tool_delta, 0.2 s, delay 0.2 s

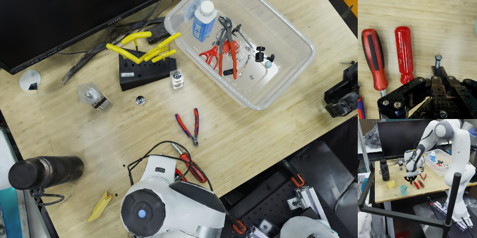R -44 696 -95, 3 100 -2, -83 2 -55, 7. Camera 746, 0 99 16, 100 0 0

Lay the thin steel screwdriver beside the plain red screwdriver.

R500497519499496489493
